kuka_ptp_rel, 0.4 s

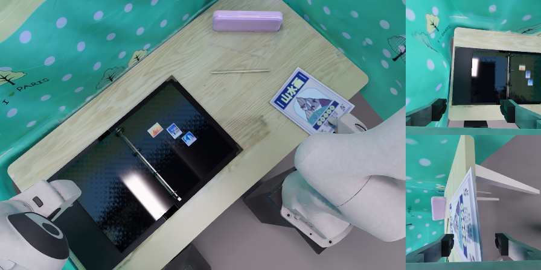R joints -81 33 -17 -163 92 112 -61, 90 -428 5, 86 -2 -51, -51 2 -86, 58. L joints 17 -27 -6 -160 -10 132 60, 346 293 251, 0 -9 -100, 8 -99 9, 75. Camera 146 31 1056, 16 -14 -98, -64 -77 0

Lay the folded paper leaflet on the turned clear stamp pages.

R: PTP_REL {A1 0.90, A2 0.19, A3 -0.72, A4 -0.01, A5 0.14, A6 -0.51, A7 0.04}
R: GRIP(59.8)
L: PTP_REL {A1 0.25, A2 0.63, A3 -0.21, A4 0.44, A5 -0.12, A6 -0.17, A7 0.13}
L: GRIP(76.3)
